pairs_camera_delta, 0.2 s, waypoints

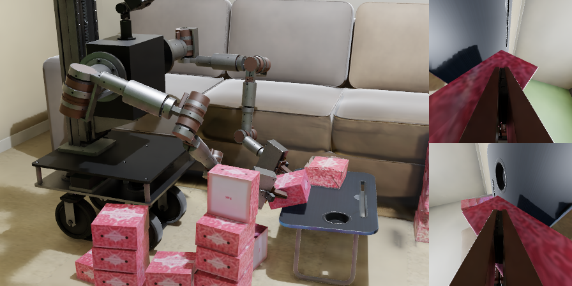R 250 190 1857, 93 26 27, -36 83 42, 0. L 299 125 2016, 67 54 -50, 34 -83 -43, 0. Camera 1142, 0 -94 -34

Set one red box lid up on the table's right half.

R: position x=+10 y=-1 z=-2 rotation rx=+1.2 ry=-1.2 rz=+3.1 | L: position x=+8 y=+0 z=-3 rotation rx=+0.7 ry=-1.6 rz=+3.1
